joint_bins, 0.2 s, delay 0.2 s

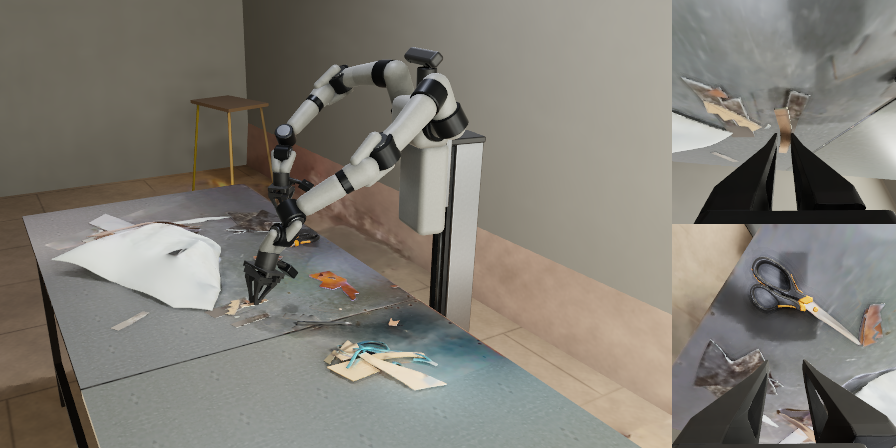R joints -68 65 -87 -94 -30 -26 -50, 366 -281 112, 0 -1 -100, 56 83 -1, 41. L joints -57 20 -69 -40 -63 -27 -33, 584 234 50, 35 13 -93, -42 91 -4, 16. Camera 907 1765 829, -32 -88 -34, -94 34 0

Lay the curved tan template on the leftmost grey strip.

128 128 128 128 128 128 128 117 136 125 154 128 99 123 130 28
